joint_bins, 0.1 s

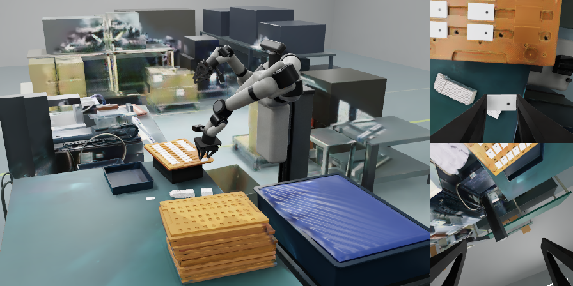R joints 47 69 126 -142 27 -41 -85, 278 -253 404, 76 3 -65, 31 86 40, 89. L joints -87 55 -97 -113 48 31 -28, 361 105 145, 9 -35 -93, -98 -18 -2, 34. Camera 923 1758 846, -33 -88 -34, -94 35 0

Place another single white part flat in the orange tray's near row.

128 128 128 128 128 128 128 252 132 116 134 128 136 132 138 87
